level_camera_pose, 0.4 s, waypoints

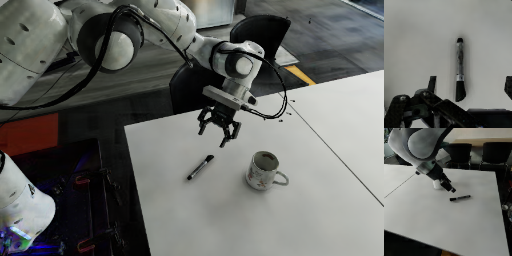R 71 658 580, -39 78 -48, -78 0 63, 88. Camera 766, 1 72 70, 100 -1 0
R518665395461578452422500563088

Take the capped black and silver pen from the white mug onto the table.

R518662395459577451423500564088
